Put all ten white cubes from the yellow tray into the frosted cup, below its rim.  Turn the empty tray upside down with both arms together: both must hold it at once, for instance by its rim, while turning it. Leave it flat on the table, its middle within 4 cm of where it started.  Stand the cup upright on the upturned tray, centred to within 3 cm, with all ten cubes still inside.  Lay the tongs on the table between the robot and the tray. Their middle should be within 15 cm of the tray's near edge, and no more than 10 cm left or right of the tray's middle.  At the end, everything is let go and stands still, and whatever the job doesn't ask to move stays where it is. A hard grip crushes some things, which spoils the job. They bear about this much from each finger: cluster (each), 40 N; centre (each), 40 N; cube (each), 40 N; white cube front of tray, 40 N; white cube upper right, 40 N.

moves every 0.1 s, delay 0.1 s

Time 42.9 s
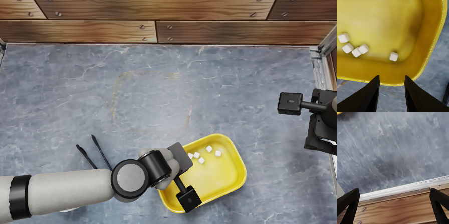C571 R581644288500600499532501595089e588555208 L498670270500600505415503448032e418585241

L536506510502502502500
L537508510501502502500
L535509508501501502500
L526506506
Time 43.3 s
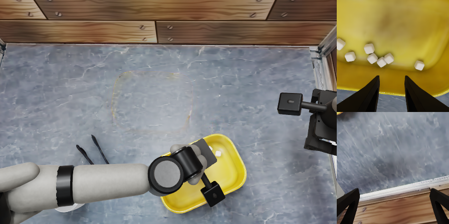C571 R581644288500600499532501595089e588555208 L513674274497600508414501450032e432592246

L516510503500501501500
L509514504
L506515503
L507512501
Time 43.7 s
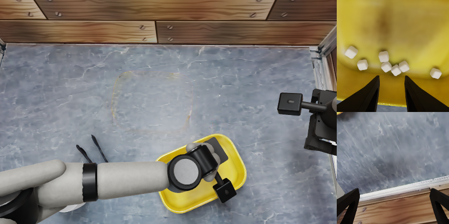C571 R581644288500600499532501595089e588555208 L518679276495600508414500449032e438596247

L507509501
L505508501
L504506501
L504505501501501500500
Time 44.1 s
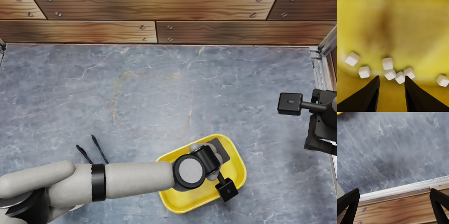C571 R581644288500600499532501595089e588555208 L520682276496600508414500449032e441598247

L504505501
L503505500
L502506500
L501504500
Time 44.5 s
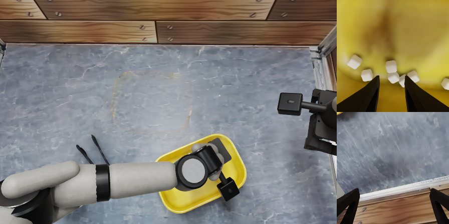C571 R581644288500600499532501595089e588555208 L521684277496600509414501449032e442599247

L502502499
hold
hold
hold
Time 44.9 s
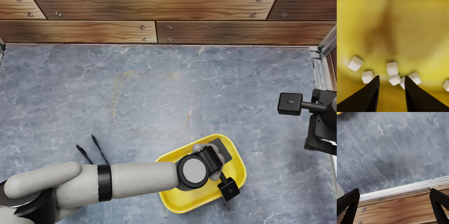C571 R581644288500600499532501595089e588555208 L521684277496600509414501449032e443600247

hold
L500503500500494501500
L499506501500488501500
L499509500500489500500
L499511499499493500500
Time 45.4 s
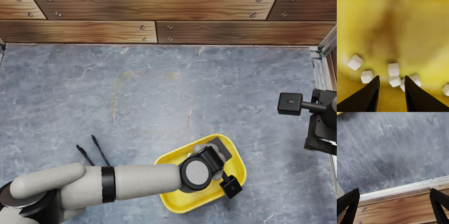C571 R581644288500600499532501595089e588555208 L521686277495599509420501441032e444602247

L498513501499496500500
L499513502
L500508501
L502503500
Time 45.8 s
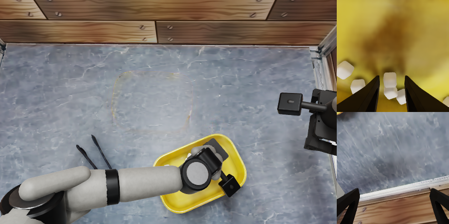C571 R581644288500600499532501595089e588555208 L520691277494600508422500437032e445605246

L502499501501500500495
L501499502501500500495
L500500501500500500490
L500500501500500500492
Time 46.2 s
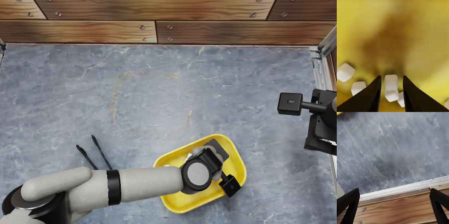C571 R581644288500600499532501595089e588555208 L521691277494599508422500438026e446605246

hold
hold
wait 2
L500499500500500500495
L500500500500500500495
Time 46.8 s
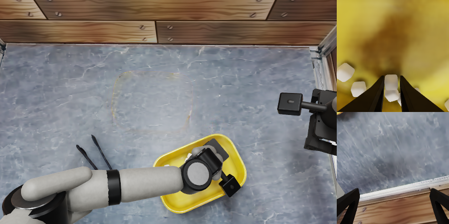C571 R581644288500600499532501595089e588555208 L521691277494599508422500438018e446605246

L500500500500500500491
L500500500500500500492
L500500500500500500495
L500499500500500500495
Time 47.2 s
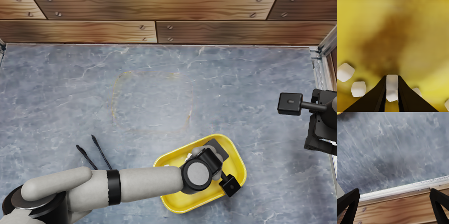C571 R581644288500600499532501595089e588555208 L521691277494599508422500438014e446605246

L500500500500500500495
L500491500500500500505
L501481499
L501467499
L497460499
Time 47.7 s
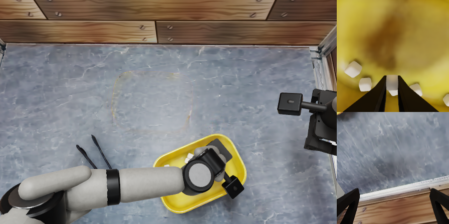C571 R581644288500600499532501595089e588555208 L522686276495600508421501439014e445603246

L496455502
L496454502
L496459502
L495465502
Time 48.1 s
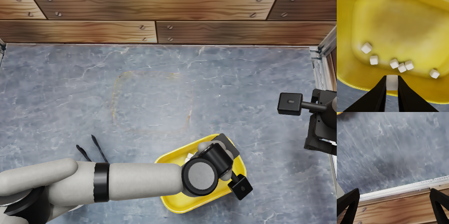C571 R581644288500600499532501595089e588555208 L523669276495600508421501439014e442594249

L495481502e498481503
L496493502e500488502
L497499502
L497502500
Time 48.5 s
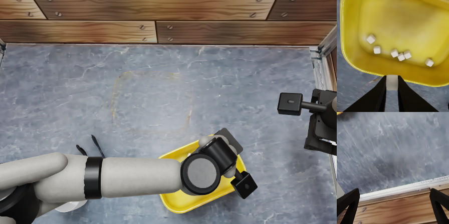C571 R581644288500600499532501595089e588555208 L522662276495599509421501439013e441588250

L497502499
L497502499
L498501499
hold
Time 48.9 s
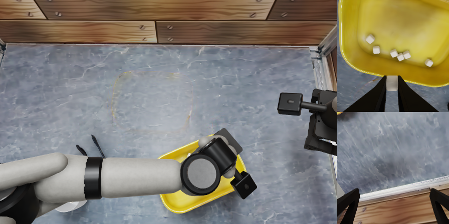C571 R581644288500600499532501595089e588555208 L522662276495599508421501438014e440588249

hold
L496502501e498500499
L488504504501501501500e492498498
L476507508503502502500e484495496
L462510511504502502500e475492492
L451510514505502502500e468489489
